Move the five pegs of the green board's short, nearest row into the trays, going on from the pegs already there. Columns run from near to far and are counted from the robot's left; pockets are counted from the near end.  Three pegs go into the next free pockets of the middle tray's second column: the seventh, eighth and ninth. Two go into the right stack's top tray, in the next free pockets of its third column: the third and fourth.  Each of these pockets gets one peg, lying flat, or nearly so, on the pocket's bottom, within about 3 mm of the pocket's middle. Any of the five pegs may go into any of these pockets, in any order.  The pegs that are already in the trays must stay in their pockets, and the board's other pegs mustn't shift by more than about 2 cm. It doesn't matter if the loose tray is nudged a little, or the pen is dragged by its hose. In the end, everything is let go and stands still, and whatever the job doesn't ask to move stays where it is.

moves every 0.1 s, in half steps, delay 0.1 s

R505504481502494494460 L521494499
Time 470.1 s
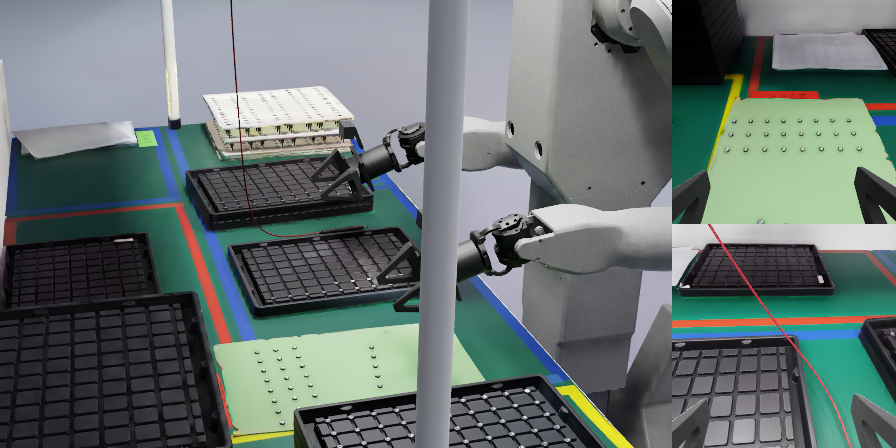C522 R490685743408535481479499598089e645676773 L518682621408532478477501597089e672676665

R511510459504488486460 L540486504
R516514438505480481460 L557484505
R514510429508476479471 L558486507
R512506431509476480487 L556484506
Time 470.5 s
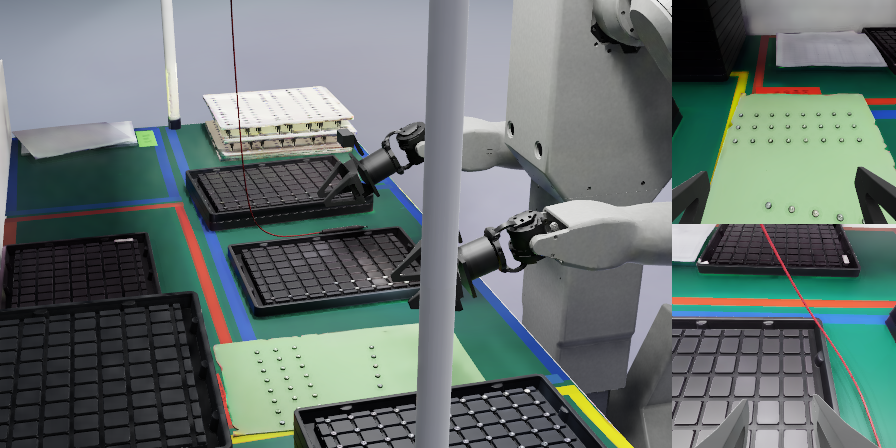C522 R493689735415545474470499596035e643677775 L525681621408532477477502597089e678673666

R512508431509476480500 L557482505e560464499
R514510429511476480500 L557482505e560462499
R514510429511476482500 L556484506
R514510431511476482500 L557482505
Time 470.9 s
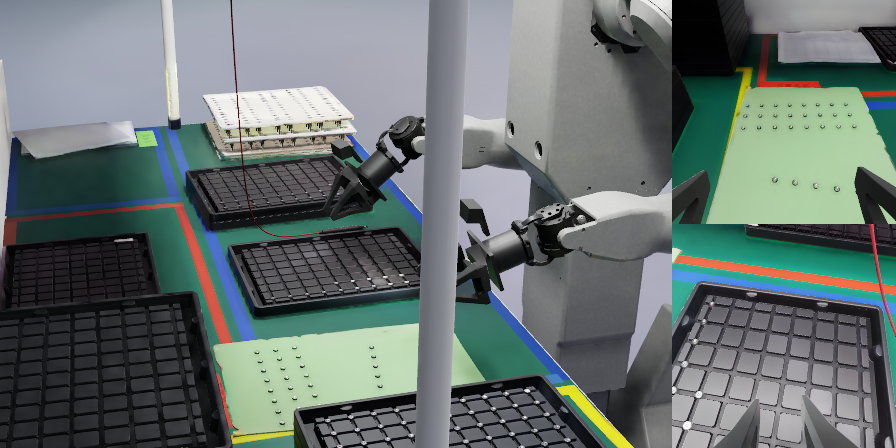C522 R496691723426558465457499590026e635679778 L534678621408532478477501597089e688668667

R513512435510476486500 L556482506
R504506460509486490500e344474676 L536488505
R506508460514486485500e284450716 L536490505
R510514455522482479500e235430716 L540482504
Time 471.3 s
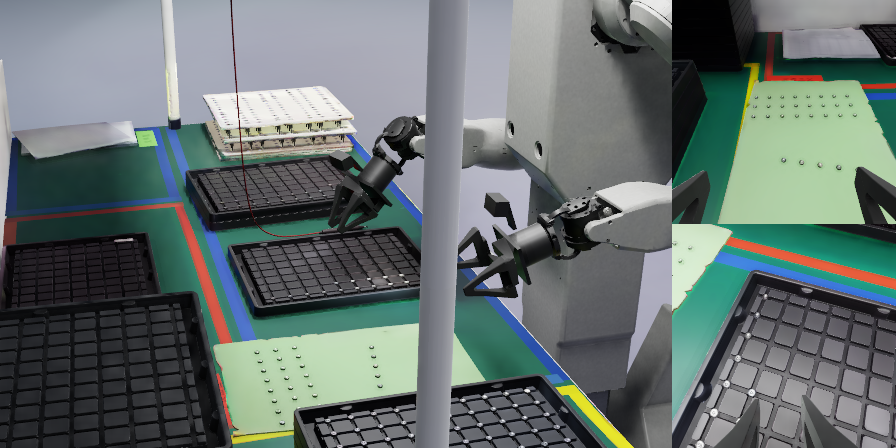C522 R499692708438565457444501583026e621681786 L544676621408532477477502597089e698660669

R517520436527474474500e192414696 L534486505
R527532422533466467500e163398664 L517496505
R529542429540466465500e161386633 L499496504
R529550437546466465500e163378604 L497494503
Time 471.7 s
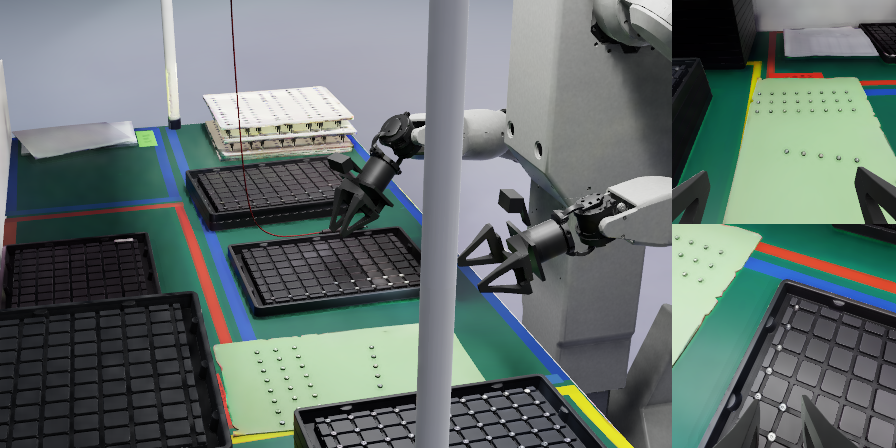C522 R500690698444568452437503578026e601678800 L549674621408532477477502597089e702656670

R530556440551464464500e166368576 L499496502e494502515
R532560440555462463500e164358551 Le496502515
R533566436560460462500e151344520
R533570430566456461500e139326490
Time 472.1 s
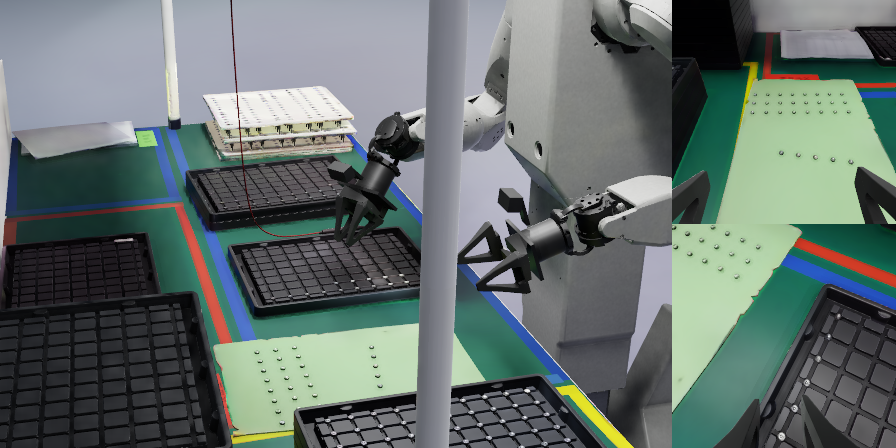C522 R503690687454573449430505571026e581674805 L549674622408532478477500597089e701656671

R533574422570456461500e134316454
R532578415577456458500e128302419
R532580409581462457500e134300383
R532582403586466456500e118264348
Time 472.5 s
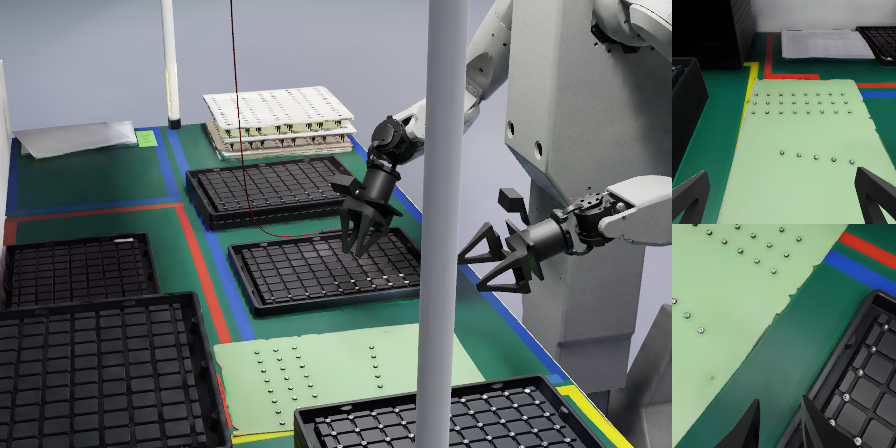C522 R507691676464578448423507564026e564669803 L549674622408532478477501597089e701656672

R529584398590470457500e112234316
R526584391594474458500e113206279
R524586384590476464500e139212261
R520590385589480469500e163218248
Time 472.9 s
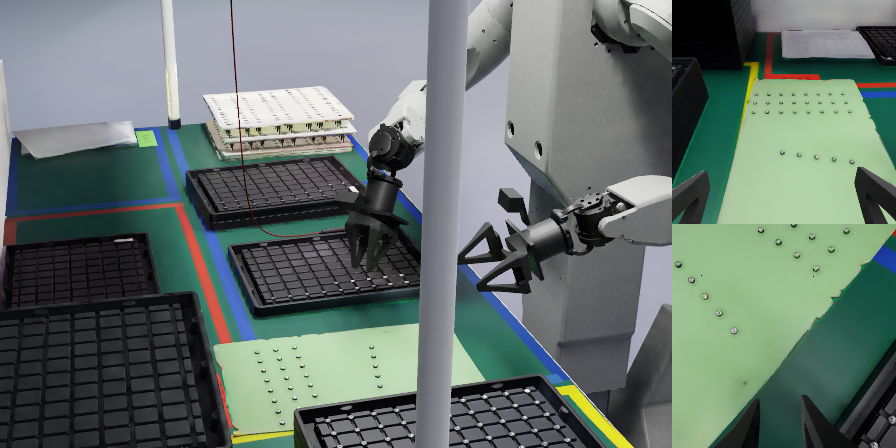C522 R511694666475583450419511558026e549664797 L549674622408532478477501597089e701656672

R505588408587484475500e188220263
R497594417583488482500e217232263
R486596426580492488500e245248268
R475596436576496493500e275264278
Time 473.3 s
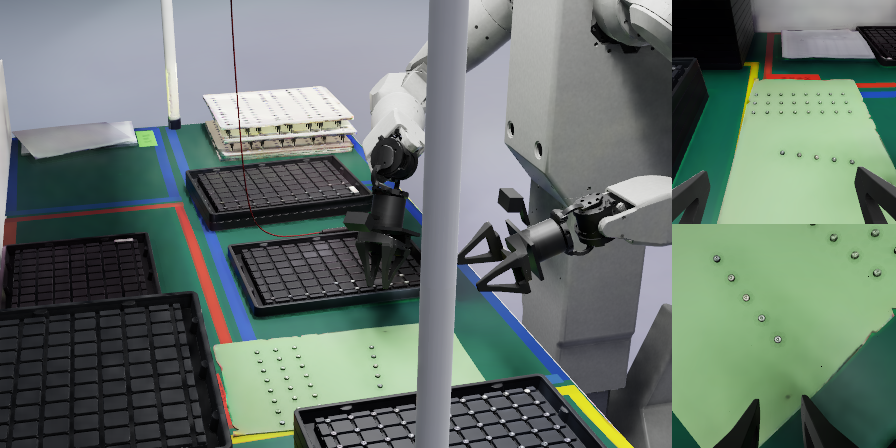C522 R517696654486587453416515553026e535657786 L549674622408532478477501597089e701656672

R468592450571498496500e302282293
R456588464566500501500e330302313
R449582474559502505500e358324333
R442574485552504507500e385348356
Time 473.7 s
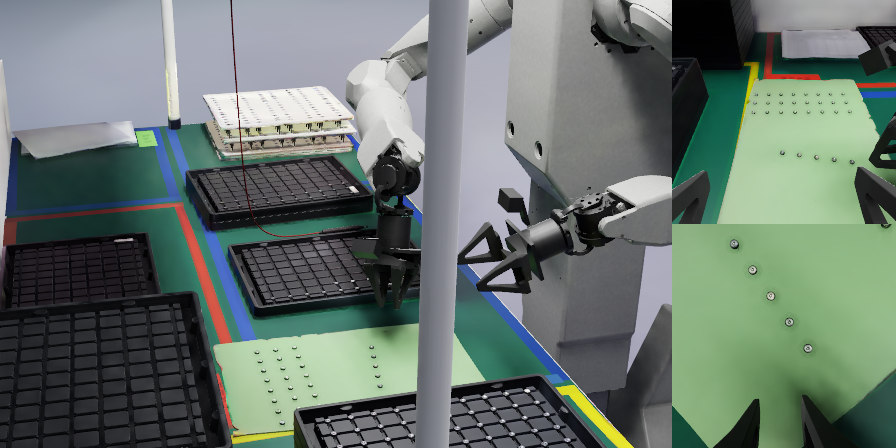C522 R521703647493593463415514550026e522647774 L549674622408532478477501597089e701656672

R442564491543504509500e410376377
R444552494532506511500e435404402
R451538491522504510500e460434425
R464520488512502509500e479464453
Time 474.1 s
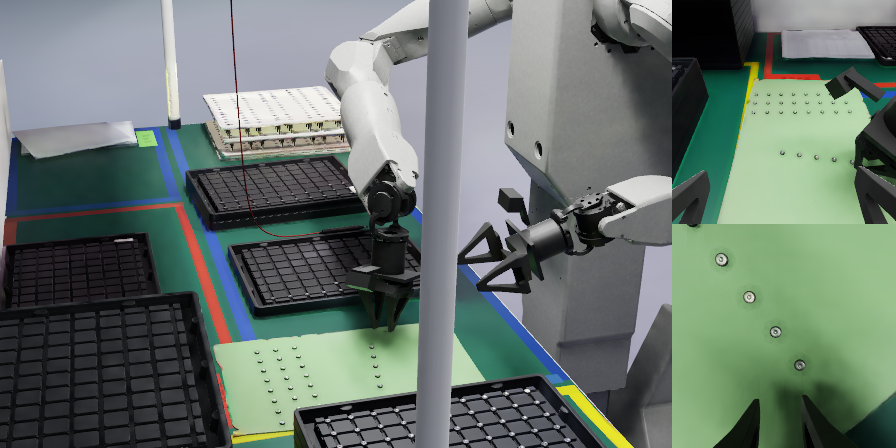C522 R518712645492598480415504553026e512636762 L549674622408532478477501597089e701656672

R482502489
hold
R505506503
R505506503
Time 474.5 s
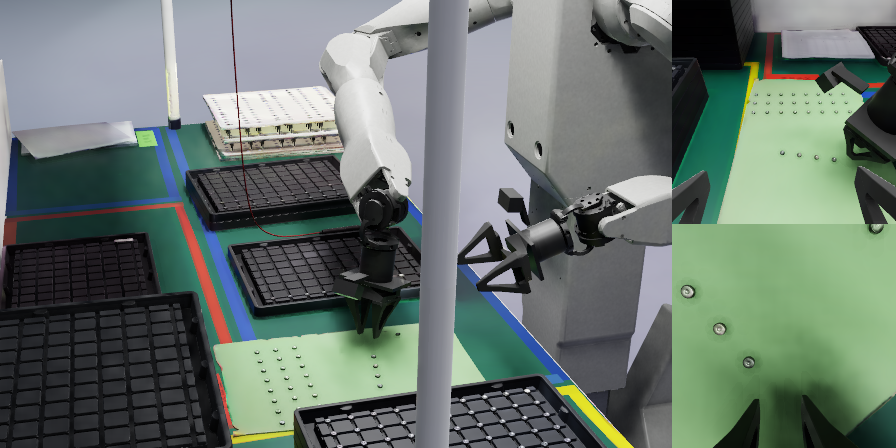C522 R512712643488598482416499554026e509631756 L549674622408532478477501597089e701656672

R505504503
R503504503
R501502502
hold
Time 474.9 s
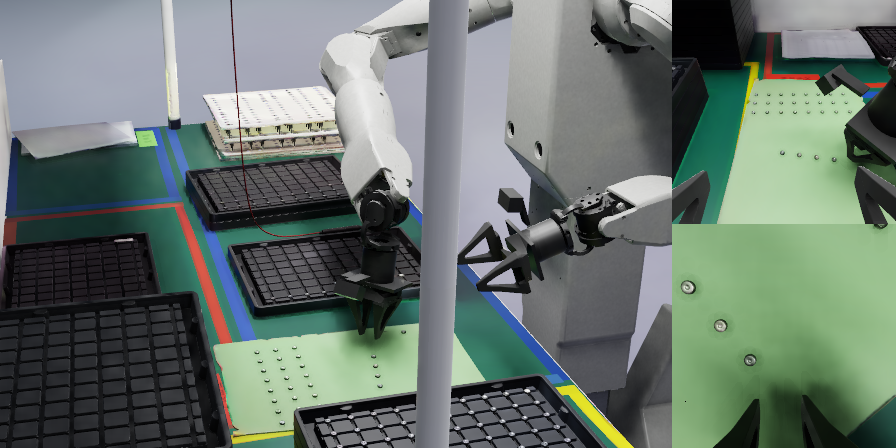C522 R513713643488598483416499553026e509631756 L549674622408532478477501597089e701656672

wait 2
R501492502
R501484502
R518480519
R531484539
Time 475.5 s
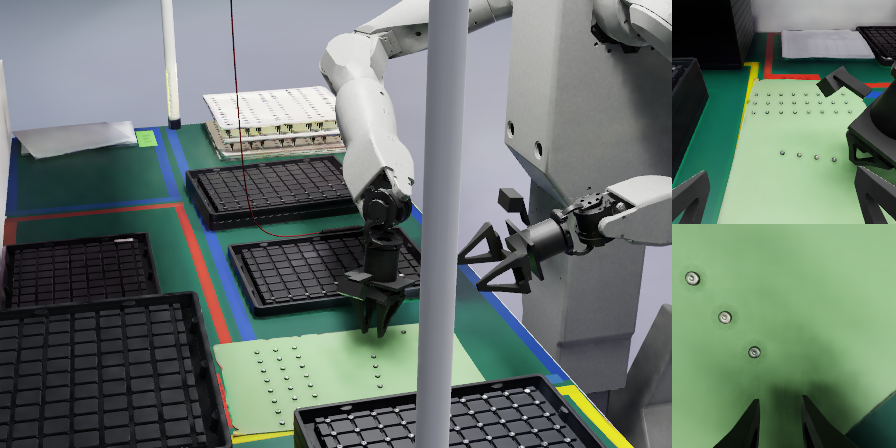C522 R515712644488598483416499553026e509631757 L549674622408532478477501597089e701656672

R542490552
R540498554
R537502549
R527502532
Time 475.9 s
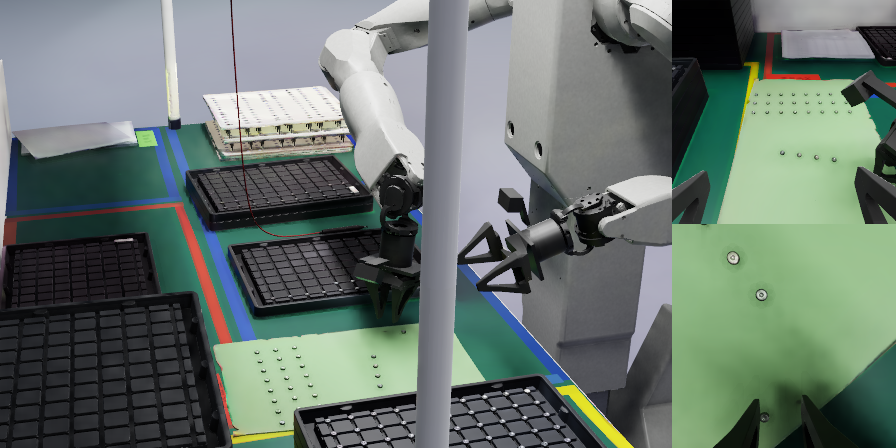C522 R522710653487598483416499554026e509631764 L549674622408532478477501597089e701656672

R519506522
R514508516
R515510514
R511508513
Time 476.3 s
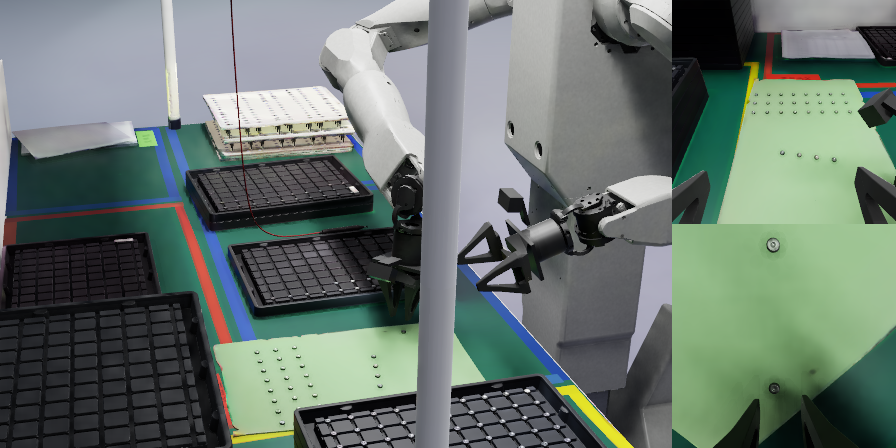C522 R527711657489598483416499554026e509631768 L549674622408532478477501597089e701656672

R512508511
R505504505
R498506499
R495510497
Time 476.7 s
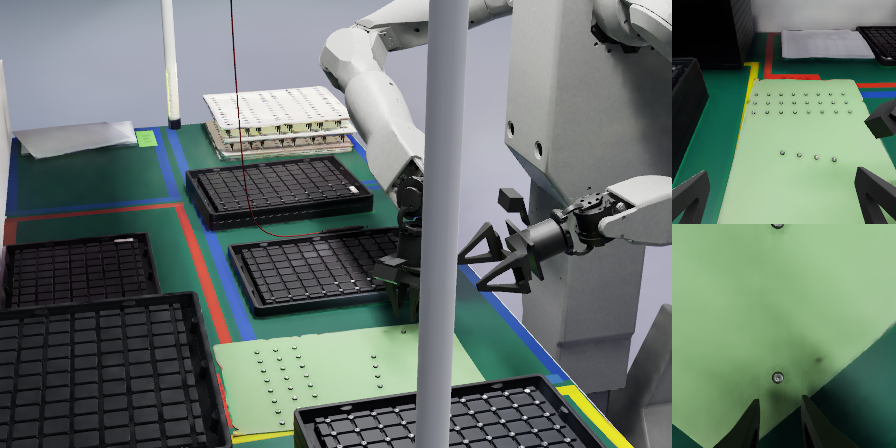C522 R529713659488598483416499553026e509631769 L549674622408532478477501597089e701656672

R498514493
R502514492e516526502
R503508495e514524504
R506504500
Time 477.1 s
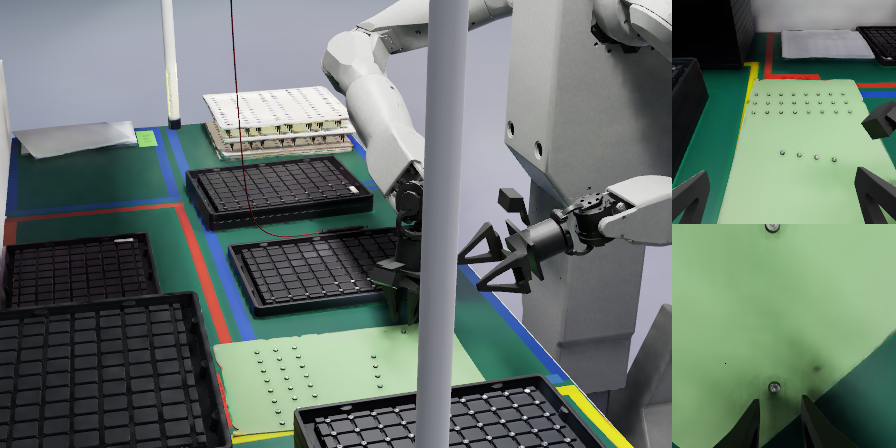C522 R528715658488598483416499554026e510633769 L549674622408532478477501597089e701656672

R503504503
hold
R497498497
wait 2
R497504497
R493510496
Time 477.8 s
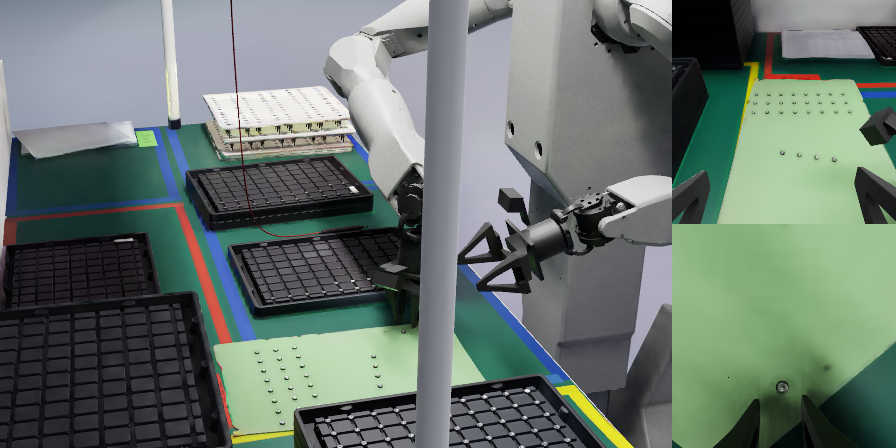C522 R530716658489598483416500554026e512635769 L549674622408532478477501597089e701656672

R495514497
R497512497e512520501
R503512495e516524502
R507518498
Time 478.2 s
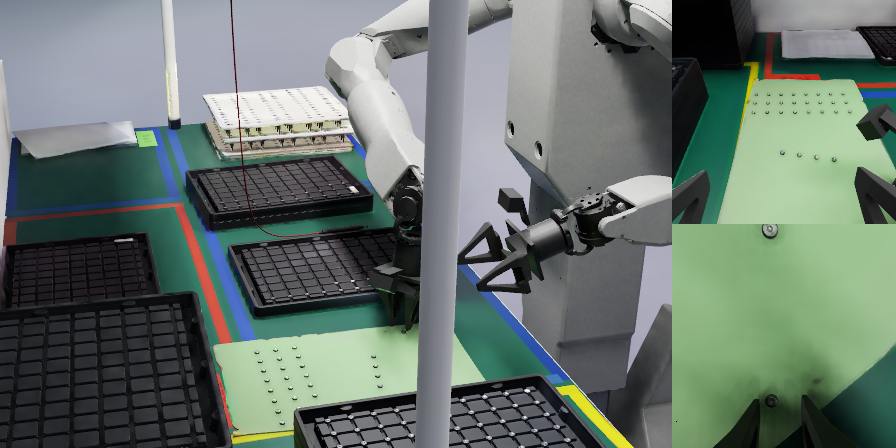C522 R527716657488598482416499554026e512636769 L549674622408532478477501597089e701656672

R507520504
R504512501
R504504499
R505504497
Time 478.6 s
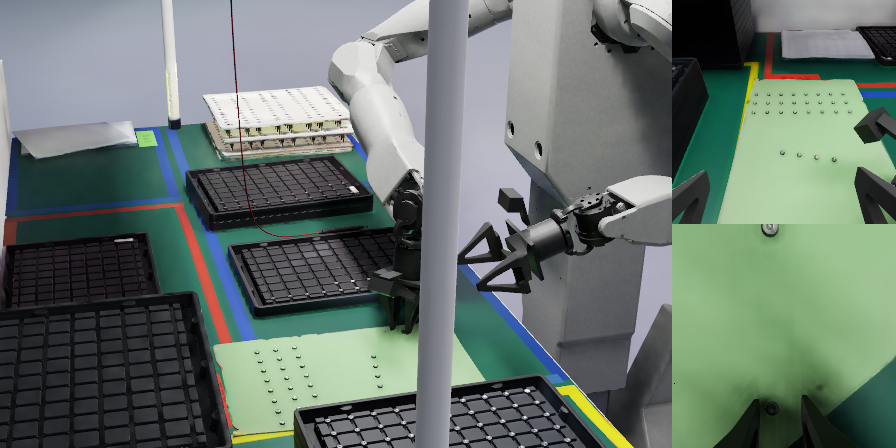C522 R527718657488598483416499554026e513638769 L549674622408532478477501597089e701656672

R505504497
R504504499
R504504499
R504504499
R504504499
R504502499501500498480
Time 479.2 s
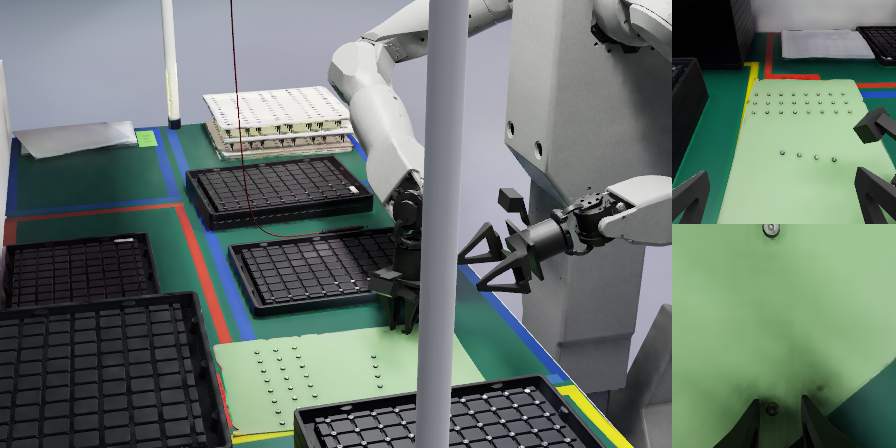C522 R527718657488598483415499553026e513638769 L549674622408532478477501597089e701656672

R504500499501500498480
R501496502500502500490
R497492503
R498494501
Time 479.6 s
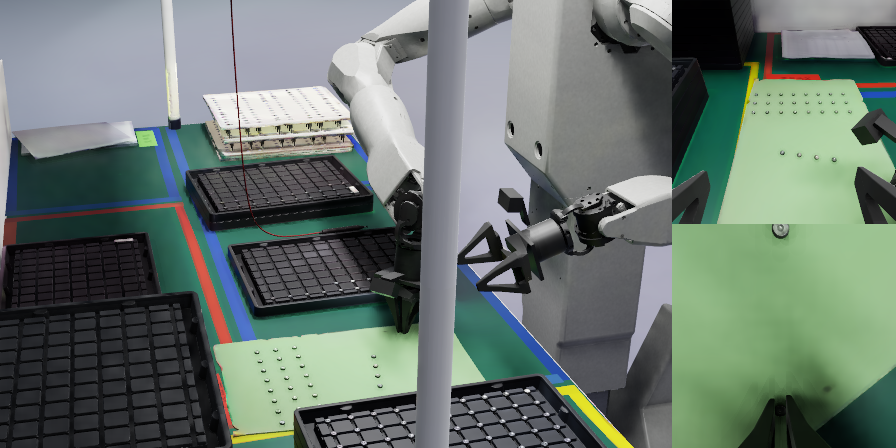C522 R528718657488598483415499553007e513638768 L549674622408532478477501597089e701656672

R499498502
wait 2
R497498503
hold
R497500503
hold
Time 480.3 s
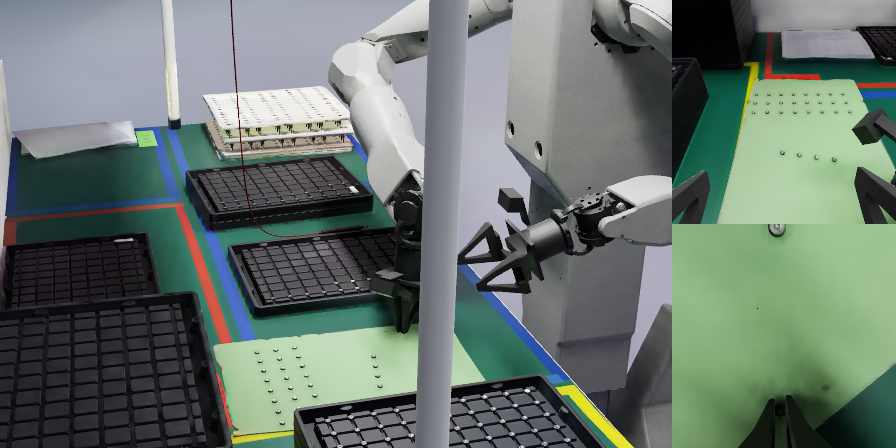C522 R528718657488598483416499554007e513638768 L549674622408532478477501597089e701656672

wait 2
R498486501
R498472501
R487458517
R467446531499502502500
R454456550499506502500
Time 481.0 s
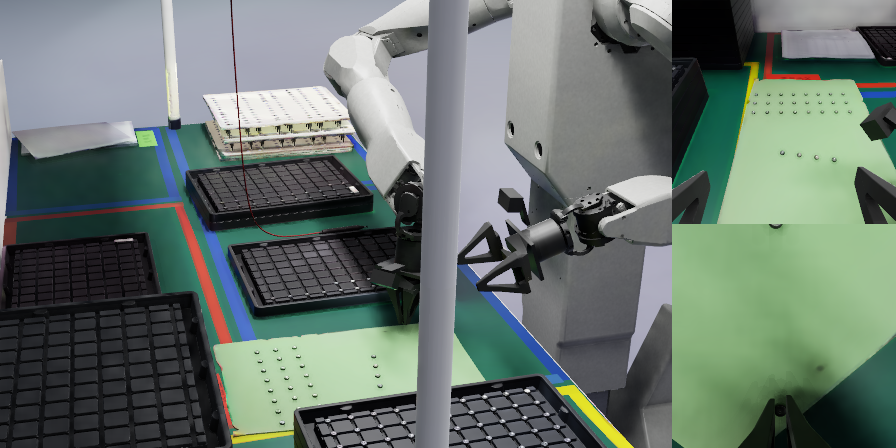C522 R528714659490598483416500554007e511634771 L549674622408532478477501597089e701656672

R449468559499508502500
R455480563500506500500
R460488566500506500500e514496574
R456486565e518498573
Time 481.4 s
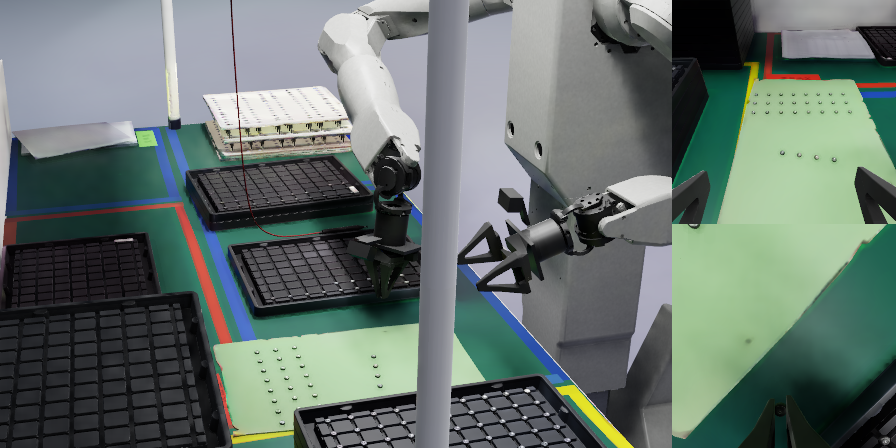C522 R518707670487598484419499558007e509626782 L549674622408532478477501597089e701656672

R460486564500506500500
R466492568502506499500
R463488563
R458484559500504500500
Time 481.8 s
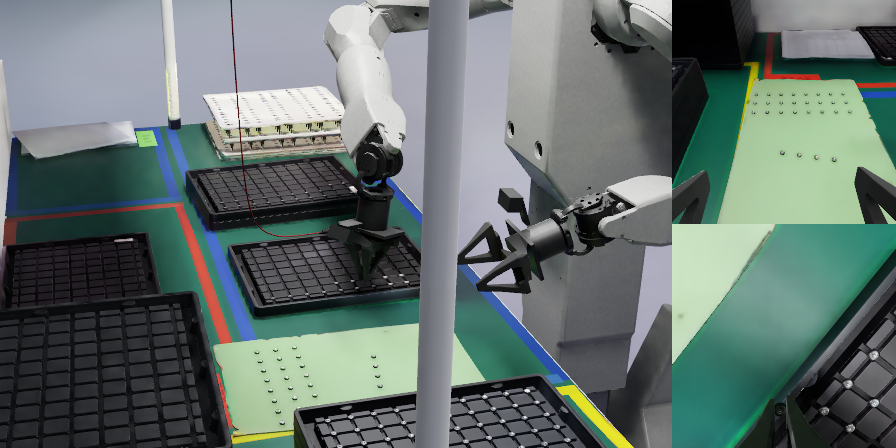C522 R511705682487598484421499561007e512624795 L549674622408532478477501597089e701656672

R453484560500506500500
R455486563500506500500e522486559
R453498552e523496547
R456512540
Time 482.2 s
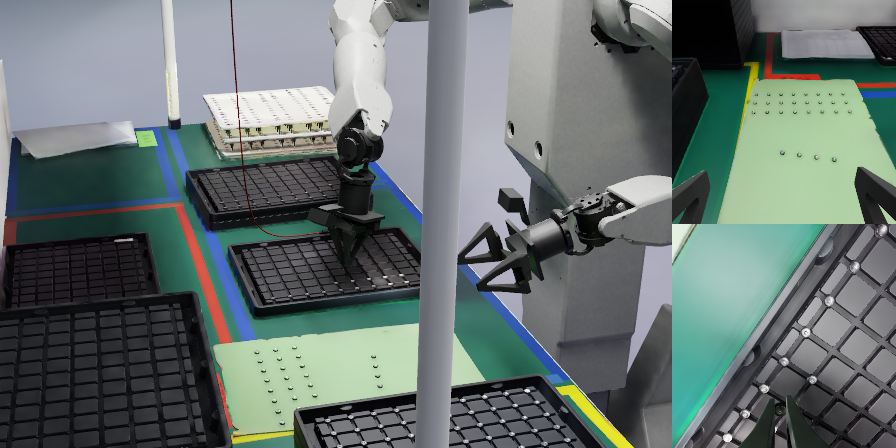C522 R502701693486598484423499564007e514620805 L549674622408532478477501597089e701656672

R476524529
R487526511
R488524499
R491522494
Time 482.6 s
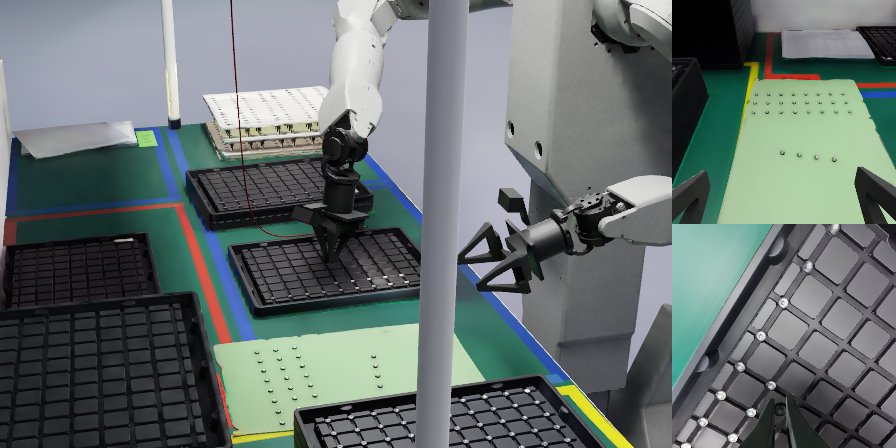C522 R496705698486598485423499564007e516620809 L549674622408532478477501597089e701656672

R494520490
R498516491
R500516492
R500514494e506518493
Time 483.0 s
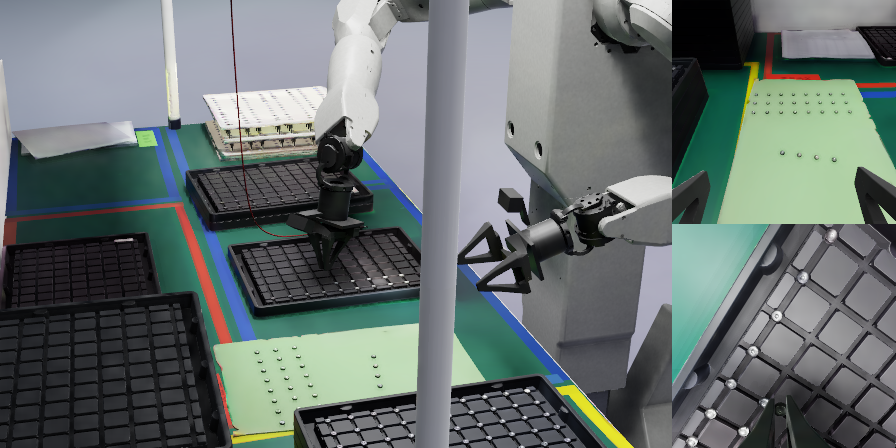C522 R494708697485598484423499564007e516622807 L549674622408532478477501597089e701656672

R500514494e506518493
R502516494
R503512495
R502504494
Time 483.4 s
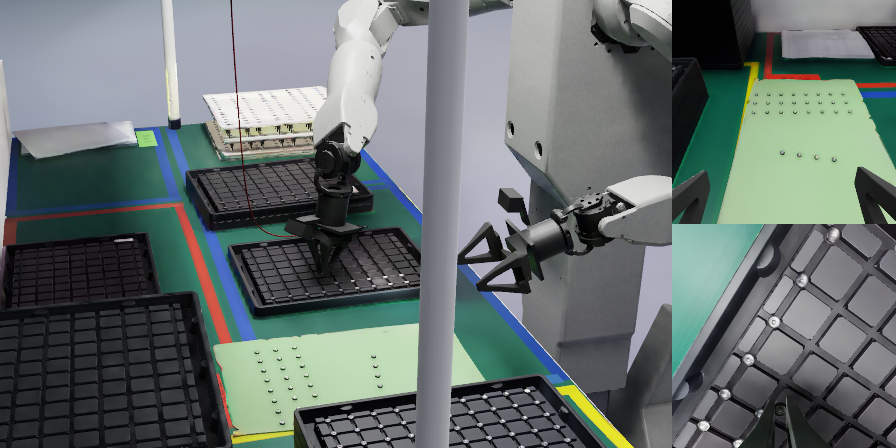C522 R493710697486598485423499564007e517624806 L549674622408532478477501597089e701656672

R503502495
R503500495
R503500497
R503500497
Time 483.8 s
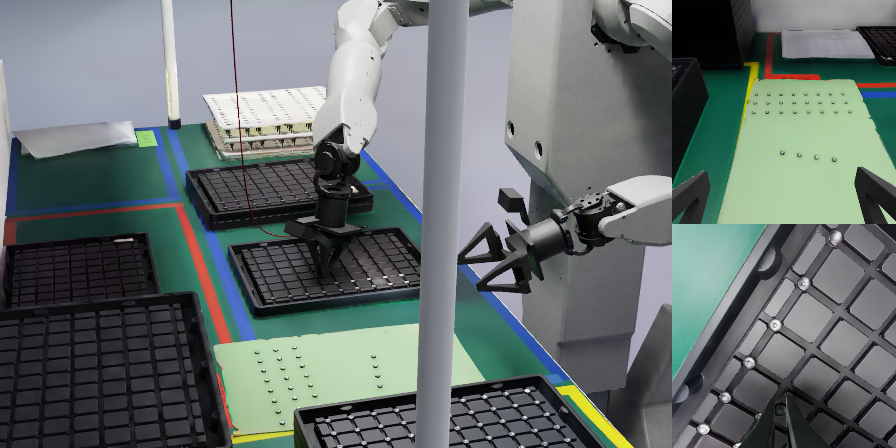C522 R493710696486598485423499564007e516624806 L549674622408532478477501597089e701656672

hold
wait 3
R500504500
R496508501
R494510500
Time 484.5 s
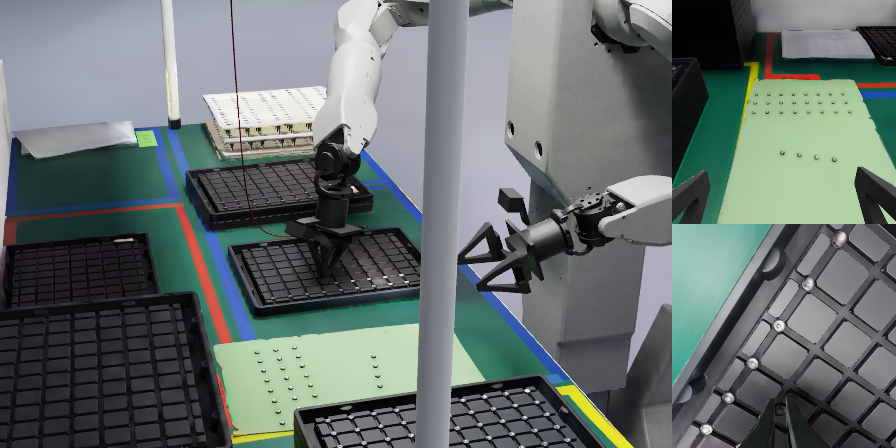C522 R493711696486598484423499564007e516624806 L549674622408532478477501597089e701656672

R494512500
R496512501
R496512501
R494512500
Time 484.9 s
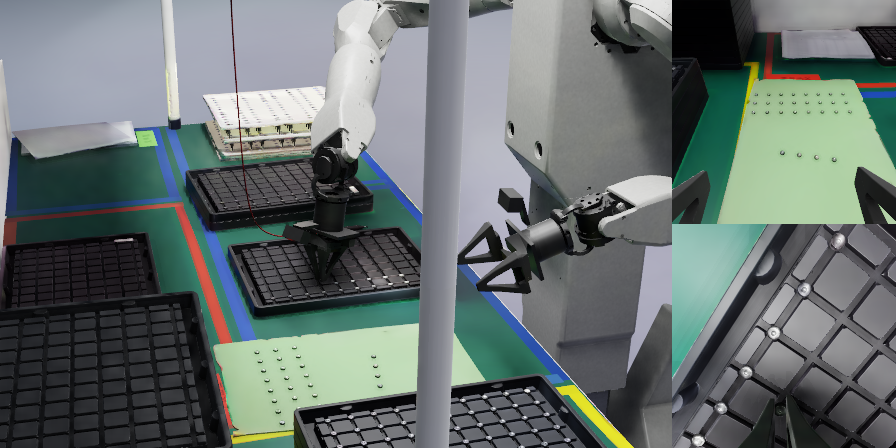C522 R492713696486598484423499564007e516625805 L549674622408532478477501597089e701656672

R494510500
R496506499
Re506510502
Re506508502
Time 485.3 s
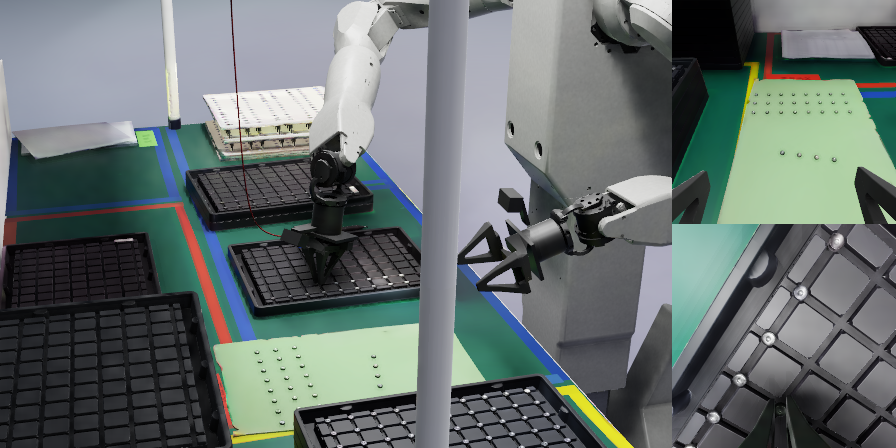C522 R491714696486598484423499563007e517625805 L549674622408532478477501597089e701656672

R501504502
R499502504
hold
hold
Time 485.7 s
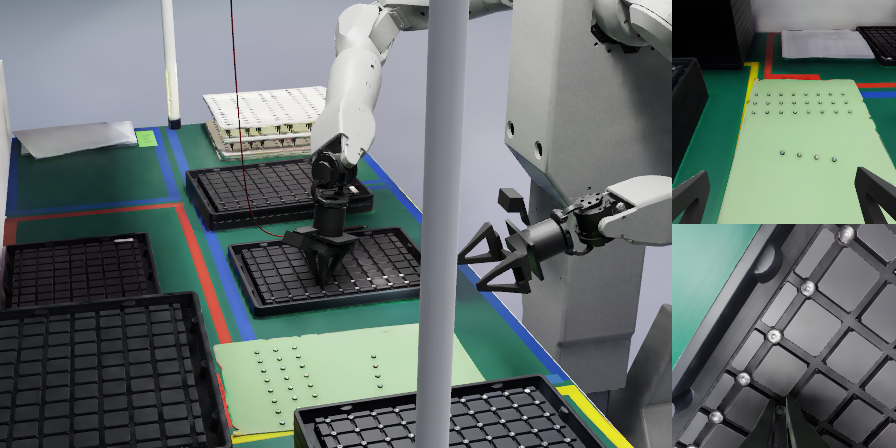C522 R492715696487598484423500563007e517626805 L549674622408532478477501597089e701656672

hold
R498494501
R498490501
R498486501
R497484503
R495492503
R496502501
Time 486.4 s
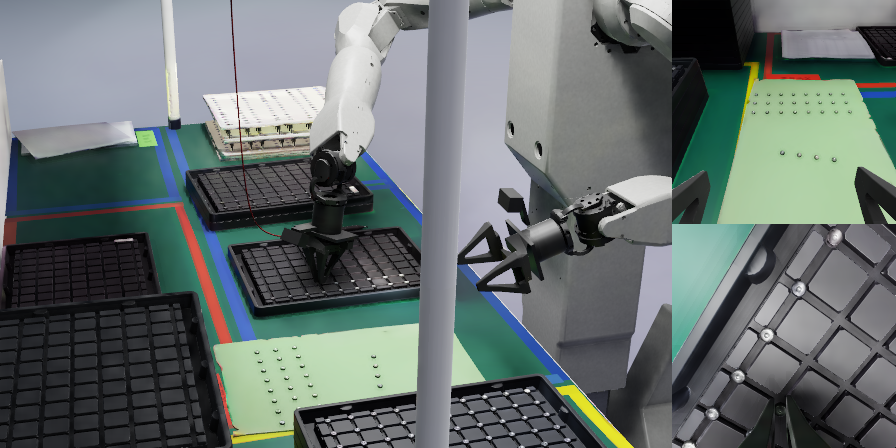C522 R491714696486598485423499564007e517626805 L549674622408532478477501597089e701656672

R498508499
R499508498
R499506498
R501502496
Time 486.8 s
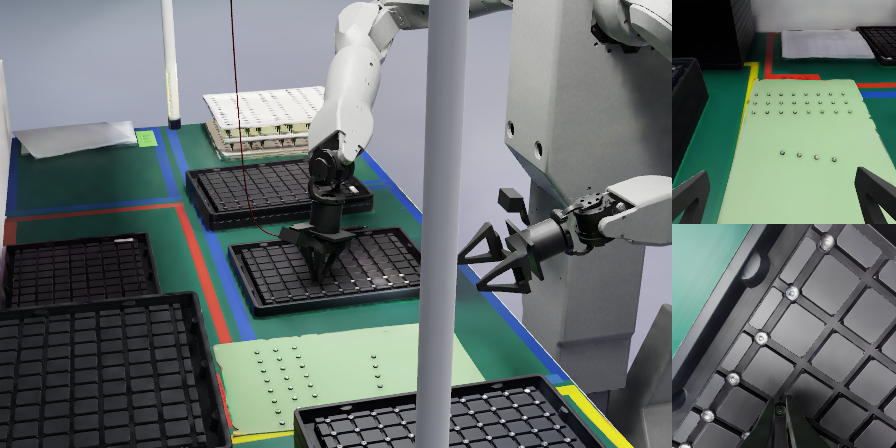C522 R490714697486598485423499564007e517626805 L549674622408532478477501597089e701656672

R503500495
R503500497
R503500497
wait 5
R504504499
R506508500
R506506500
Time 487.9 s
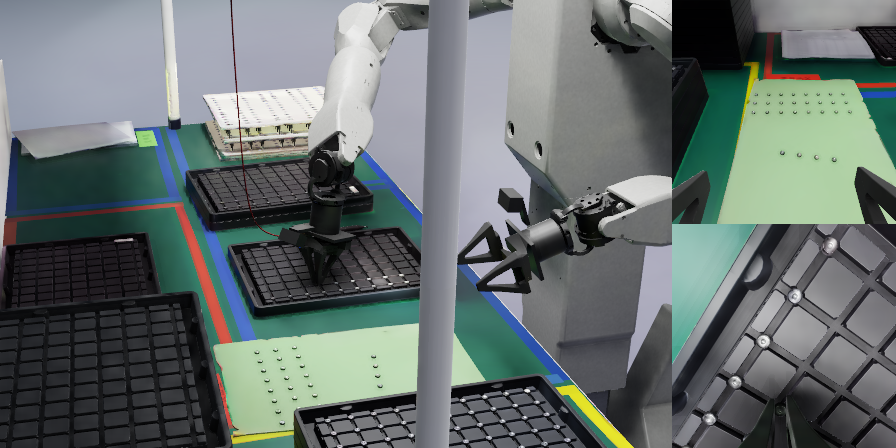C522 R490714696486598484423499564007e517626805 L549674622408532478477501597089e701656672

R504504501
hold
hold
hold
R498500499500500500520
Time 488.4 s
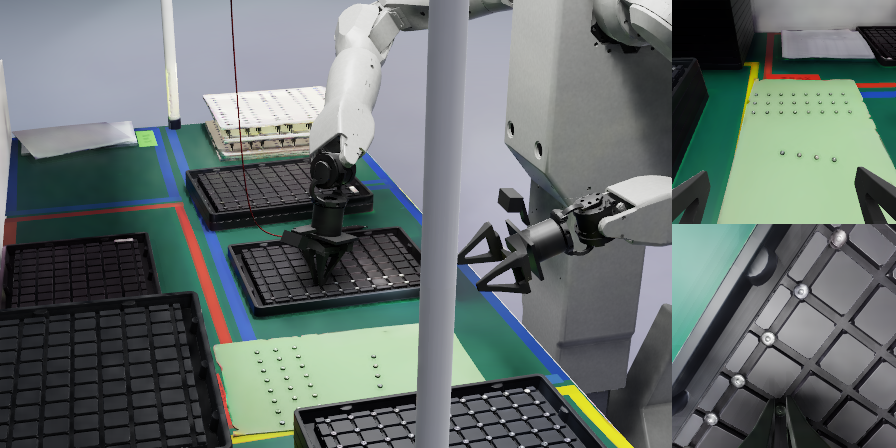C522 R491715696486598485423499563007e517626805 L549674622408532478477501597089e701656672

R500500500500500500520
R500500500500500500513
hold
hold
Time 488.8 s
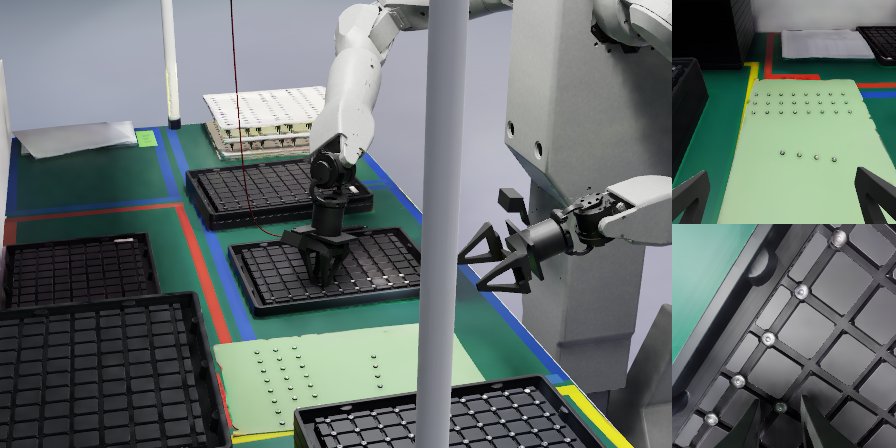C522 R491715696486598485423499563025e517626805 L549674622408532478477501597089e701656672

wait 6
R501486498
R501472498
R508460479
R515452458500496500500
R520464441
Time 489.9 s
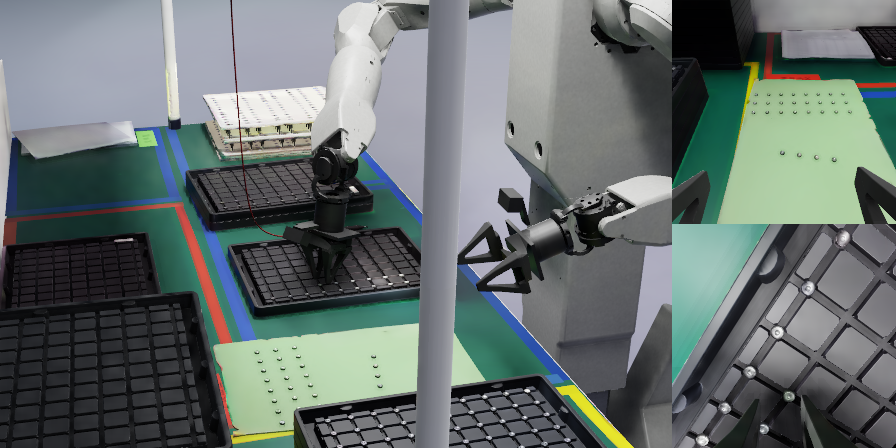C522 R493711695487598486423499564025e516626803 L549674622408532478477501597089e701656672

R530480425498494501500
R533496422498494499500
R534502424500494500500e477502432
R536506427500494500500e475500429
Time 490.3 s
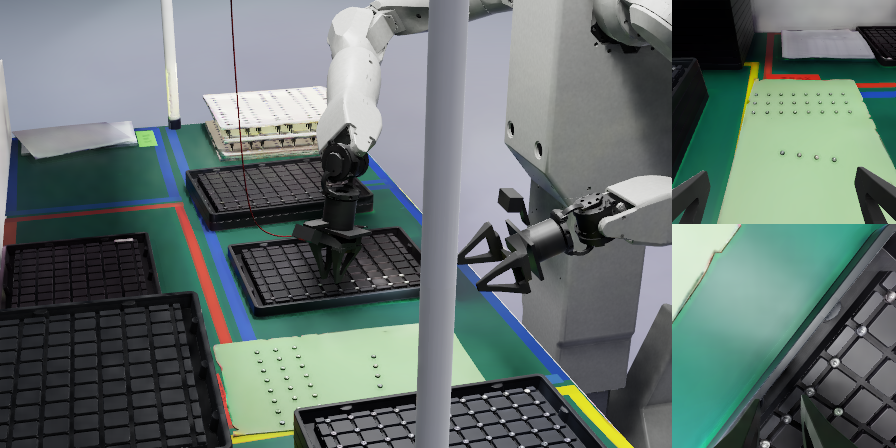C522 R498707681487598484421500561025e513627794 L549674622408532478477501597089e701656672

R531504428500494500500
R520494423498496501500
R522498425499496502500
R532504426500494500500
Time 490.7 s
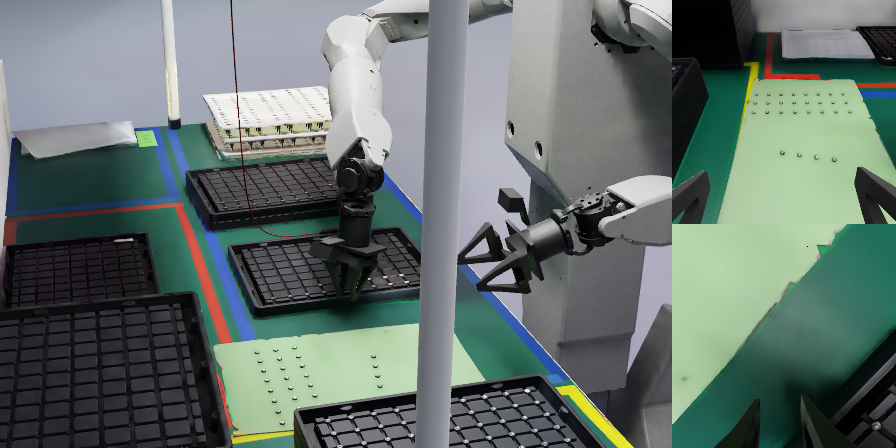C522 R504708668488598484419500558025e510629781 L549674622408532478477501597089e701656672

R532504426
R534504426500494500500e493502426
R533508428e495500426
R533508428500494500500
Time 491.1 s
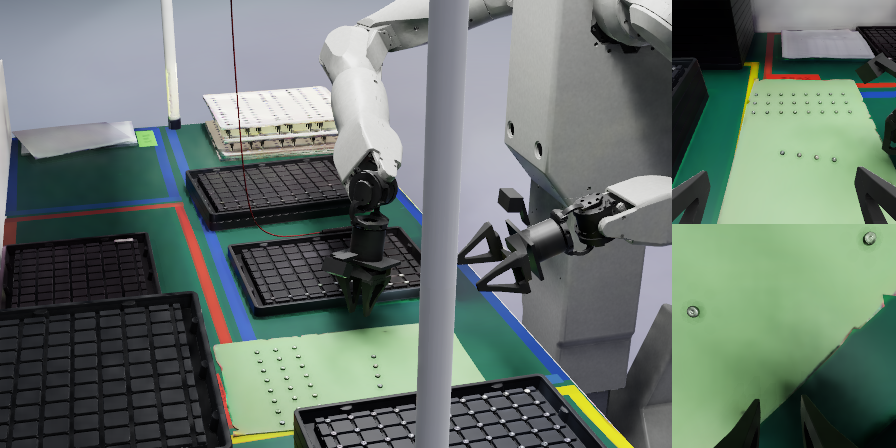C522 R510710655489598484417500556025e509631768 L549674622408532478477501597089e701656672

R525502428
R517500453
R513510464
R510520470
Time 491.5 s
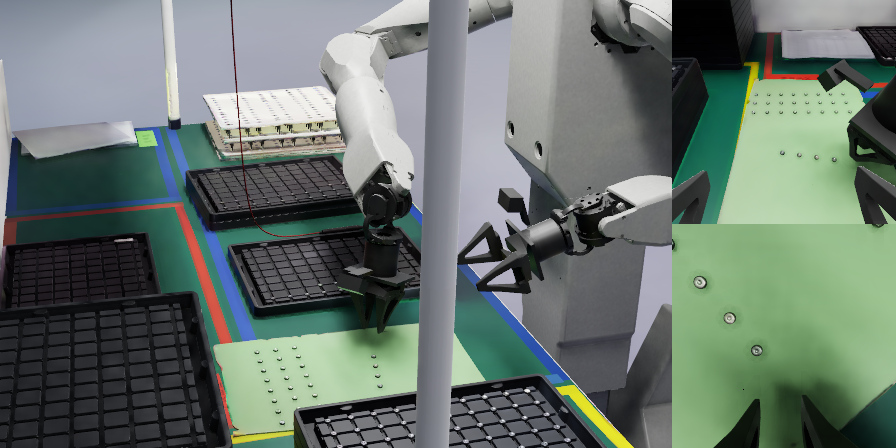C522 R515710643489598482416500554025e510632756 L549674622408532478477501597089e701656672

R508522469
R513516474
R509516482
R505518489
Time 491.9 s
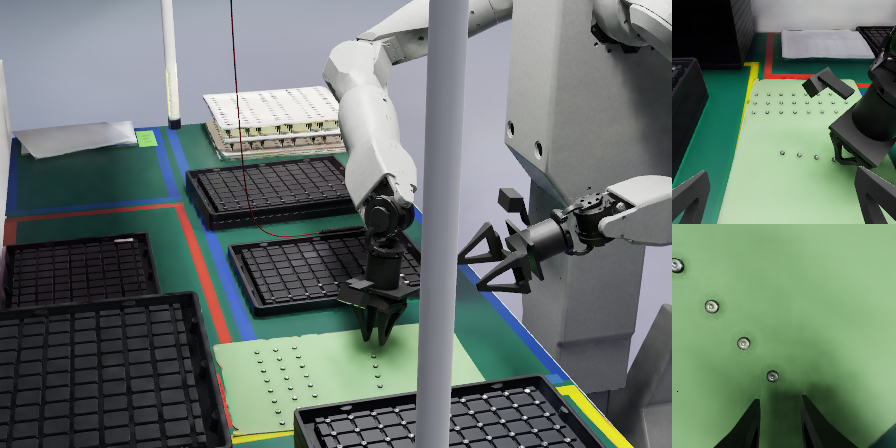C522 R515714638488598483416499555025e511634751 L549674622408532478477501597089e701656672

R504518493
R500516494
R500514492
R500514492
